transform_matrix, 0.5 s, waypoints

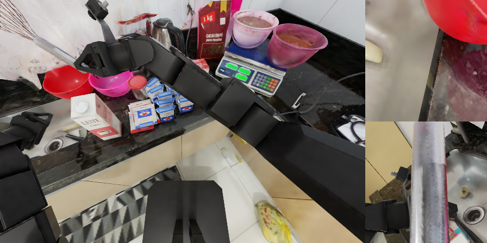R 492 267 310, -5 99 -16, 87 -4 -50, 21. L 444 524 115, 81 20 -55, 54 -63 56, 57. Base. Camera 218 25 503, 50 0 -87, -1 -100 0
right matrix: 0.496 0.867 -0.050 0.492 0.167 -0.039 0.985 0.267 0.852 -0.497 -0.164 0.310; gripper: 0.021
left matrix: 0.235 0.539 0.809 0.444 0.751 -0.629 0.201 0.524 0.617 0.560 -0.553 0.115; gripper: 0.057
base: 0.000 0.000 0.000

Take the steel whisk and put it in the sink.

right gripper: 0.000
left matrix: 0.259 0.190 0.947 0.417 0.765 -0.639 -0.081 0.444 0.590 0.746 -0.310 0.212; gripper: 0.063
base: 0.000 0.000 0.001
